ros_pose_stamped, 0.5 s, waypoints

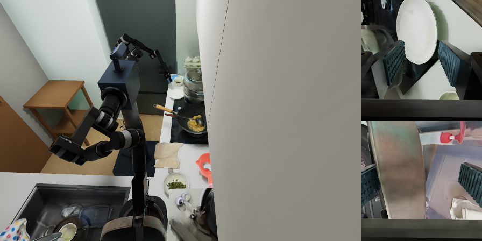R 329 -918 421, 7 -69 -72, 8 -72 69, 84. L 294 581 87, 43 -59 -68, -41 54 -73, 44. Camera 475 -1064 1159, -3 70 -72, 100 4 0
right_pose: {position: {x: 0.3286, y: -0.9176, z: 0.4209}, orientation: {x: 0.926, y: 0.048, z: 0.016, w: 0.374}}
right_gripper: {position: 0.0844}
left_pose: {position: {x: 0.2939, y: 0.5814, z: 0.0871}, orientation: {x: -0.288, y: 0.870, z: -0.381, w: 0.120}}
left_gripper: {position: 0.0439}

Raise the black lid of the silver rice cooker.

right_pose: {position: {x: 0.3342, y: -0.9494, z: 0.4676}, orientation: {x: 0.934, y: 0.046, z: 0.015, w: 0.355}}
left_pose: {position: {x: 0.2940, y: 0.5814, z: 0.0872}, orientation: {x: -0.288, y: 0.870, z: -0.381, w: 0.120}}
left_gripper: {position: 0.0453}
